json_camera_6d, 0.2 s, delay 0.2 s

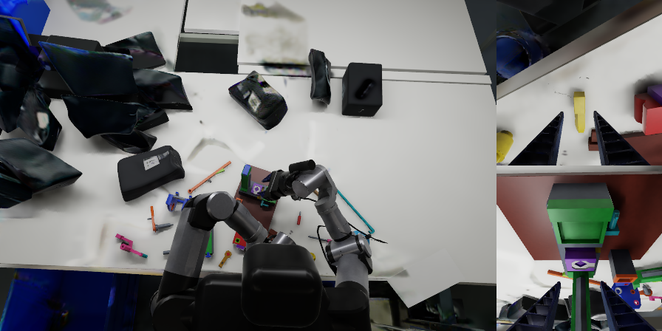R 54 89 1248, -48 16 86, -33 87 -35, 51. L 83 364 1203, -3 37 93, -88 -45 15, 41. Camera 1298, 2 -38 -93
{"right": {"position": [0.054, 0.089, 1.248], "rotation": [0.809, 0.458, 0.368, -0.333, 0.873, -0.355], "gripper": 0.051}, "left": {"position": [0.083, 0.364, 1.203], "rotation": [-0.474, 0.812, -0.340, -0.880, -0.449, 0.153], "gripper": 0.041}}

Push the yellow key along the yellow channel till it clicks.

{"right": {"position": [0.054, 0.089, 1.248], "rotation": [0.810, 0.456, 0.368, -0.332, 0.875, -0.354], "gripper": 0.050}, "left": {"position": [0.085, 0.362, 1.207], "rotation": [-0.472, 0.816, -0.335, -0.882, -0.443, 0.163], "gripper": 0.040}}
